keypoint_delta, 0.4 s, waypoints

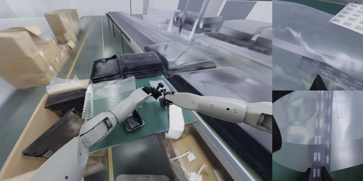R 245 644 472, 13 89 44, 98 -19 9, 12. L 223 636 568, 70 59 39, 50 -2 -87, 0. Base. Camera 659, 0 72 70, 100 0 0

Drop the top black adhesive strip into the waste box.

R503498496505499499492501498 L499501500494506504493505504 B500500500
